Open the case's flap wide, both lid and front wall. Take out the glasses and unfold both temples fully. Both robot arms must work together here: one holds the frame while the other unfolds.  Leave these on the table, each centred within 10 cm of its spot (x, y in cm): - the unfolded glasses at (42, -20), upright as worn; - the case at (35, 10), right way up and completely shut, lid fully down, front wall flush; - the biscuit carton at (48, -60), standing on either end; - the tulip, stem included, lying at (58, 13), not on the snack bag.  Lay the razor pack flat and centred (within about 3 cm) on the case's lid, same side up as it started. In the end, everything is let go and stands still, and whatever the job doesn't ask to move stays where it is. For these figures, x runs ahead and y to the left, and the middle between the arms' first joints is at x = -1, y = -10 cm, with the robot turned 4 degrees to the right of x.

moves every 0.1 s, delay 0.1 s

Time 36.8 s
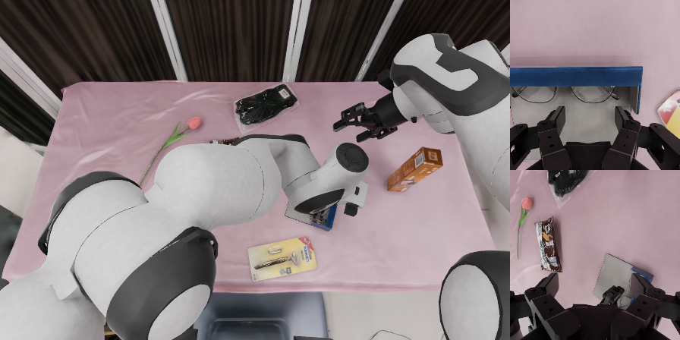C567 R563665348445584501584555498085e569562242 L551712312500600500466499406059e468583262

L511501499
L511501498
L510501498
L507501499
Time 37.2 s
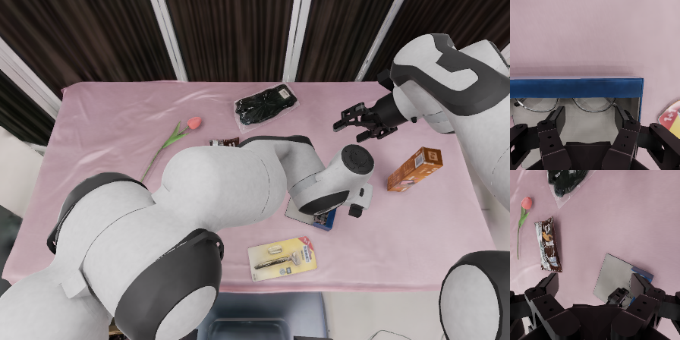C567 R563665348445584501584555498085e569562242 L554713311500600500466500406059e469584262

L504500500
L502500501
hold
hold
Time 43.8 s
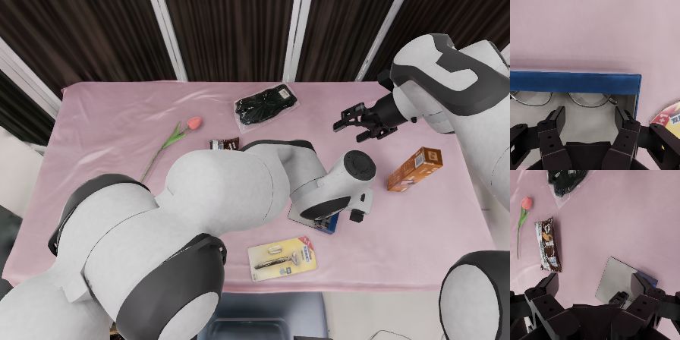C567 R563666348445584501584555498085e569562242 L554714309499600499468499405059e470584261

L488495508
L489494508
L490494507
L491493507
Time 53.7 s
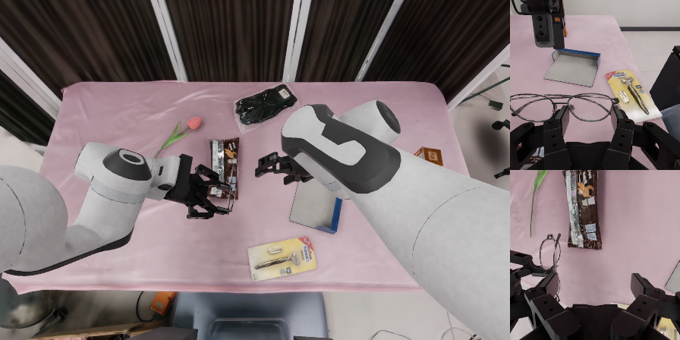C567 R510675318445583499583555500085e555553224 L486679306584553494494498400050e429554233

R480503484501503499500 L494501498502496490490
R483503489500504499500 L498501498502498494490
R484503492500504499500 L500500499503498497490
R485504493500504499500 L500499499503498498490
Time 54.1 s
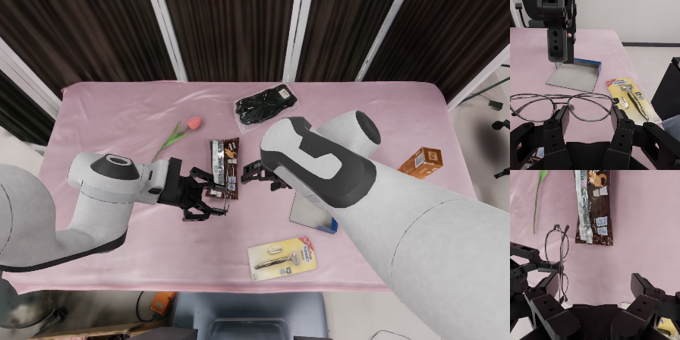C567 R503675315445584500584555500085e553553222 L484679306588547495495497400050e425555236

R487504494500503499500 L499499500503498498490
R489505495500503500500 L499499498502499499490
R491506496500503500500 L498500497
R491507497500503500500 L498500497
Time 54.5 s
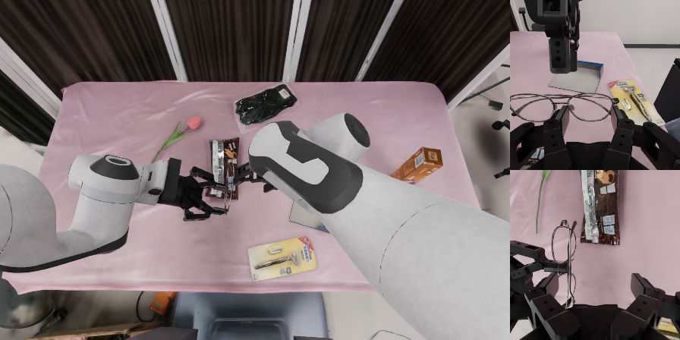C567 R499676315445584500584555500085e552553223 L484679306589546497497499400050e425555236

R491507497 L499500498
R491506497
R494505498
R497503499
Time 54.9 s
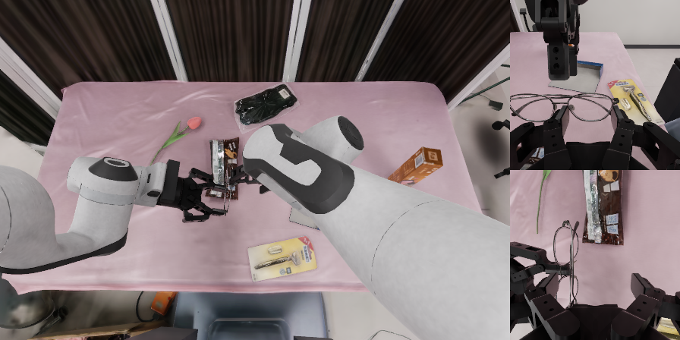C567 R497677314445584500584555500085e551553223 L484679306589546497497499400050e425555236

R499502499499503499500
R499502500499503499500
R499502500
R499502499
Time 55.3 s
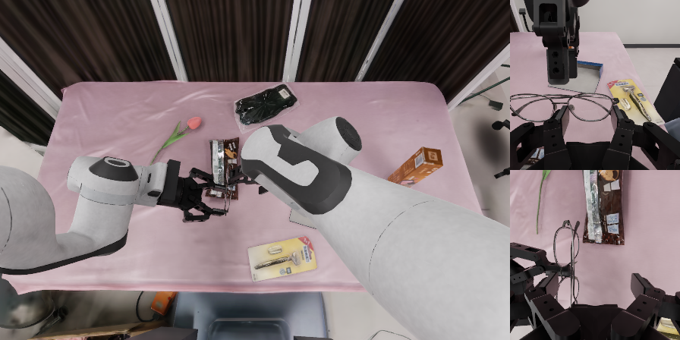C567 R496677314445584501584555499085e551553223 L484679306589546497497500400050e425555235

R500502499
R501501499
R502501499
R502500499
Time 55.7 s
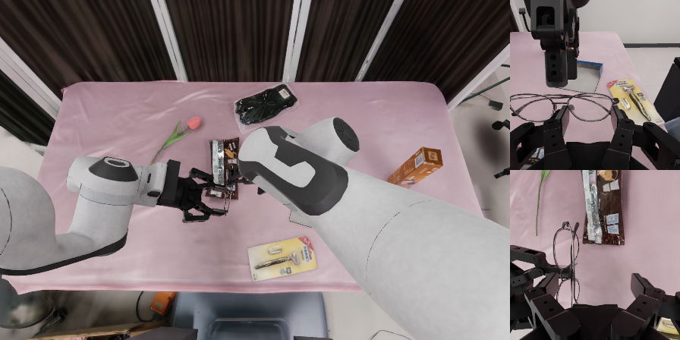C567 R496677314446584501584554498085e551553224 L484679306589546497497500400050e426555235

R502500499
R502500499
R502500499
hold
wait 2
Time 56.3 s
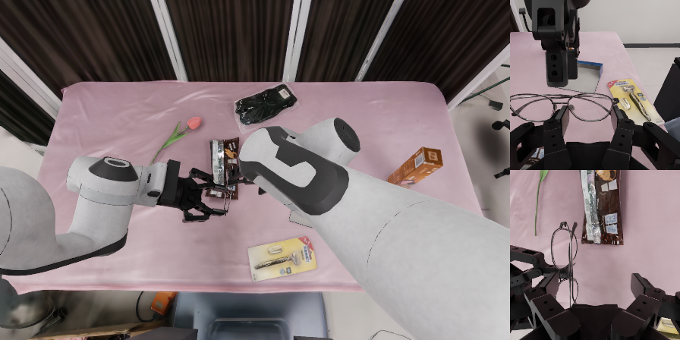C567 R497678314446584501584554497085e551553224 L484679306589546497497500400050e426555235

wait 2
R499502499
R498505499
R498505499
R497507500
R496509501499500500500
R496508501
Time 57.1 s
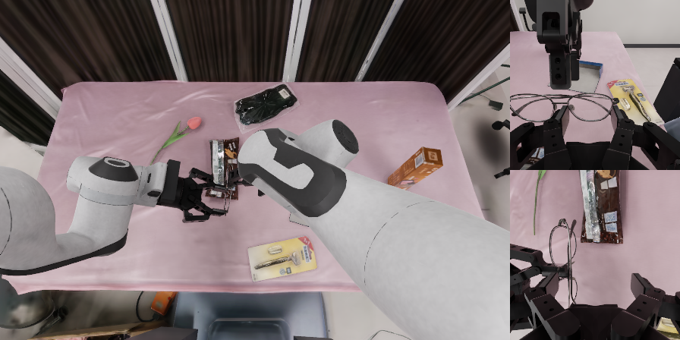C567 R496679313446584501584554497085e551553224 L484679306589546497497499400050e426555235

R497507502
R497504503
R498503504
R497502504
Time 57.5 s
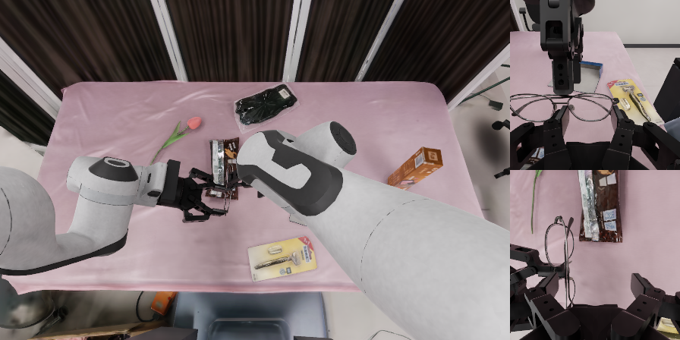C567 R496680313447585500585553497085e551554225 L484679306589546497497499400050e426555235

R497502504
R497501504
R497501504
R497500503
R498500502
hold
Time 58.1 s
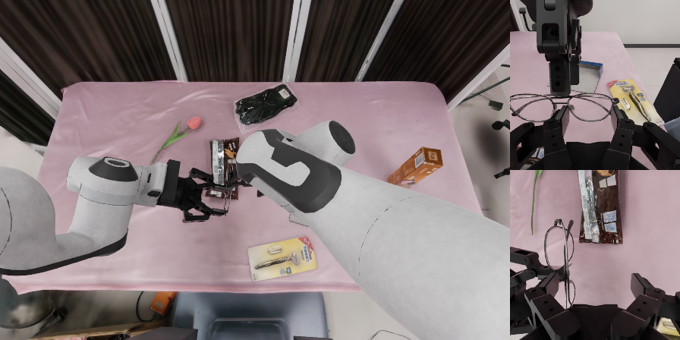C567 R495681314446584500584554497085e551554226 L484679306589546497497499400050e426555235

hold
hold
hold
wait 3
R501500500500500500474
